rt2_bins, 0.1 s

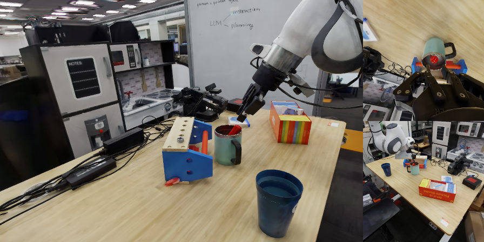R 550 3 165, 48 13 -87, -46 88 -11, 37. Camera 310 562 386, 61 -70 -36, -77 -64 -6

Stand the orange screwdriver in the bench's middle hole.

0 128 128 128 128 128 128 150
